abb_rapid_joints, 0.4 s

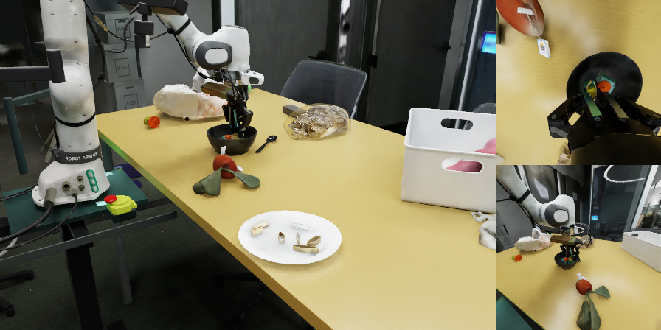R joints -10 2 -3 -139 -1 143 -21, 478 -111 66, 1 0 -100, -15 99 0, 24. Camera -214 -1319 540, 48 79 -39, 85 -52 -1
MoveAbsJ [-10.0,2.1,-3.2,-138.9,-1.3,142.6,-21.1], vmax, fine, tool0;
g_MoveTo 23.6;

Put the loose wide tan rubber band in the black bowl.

MoveAbsJ [-9.9,2.1,-3.2,-138.7,-1.7,142.0,-20.5], vmax, fine, tool0;
g_MoveTo 38.0;
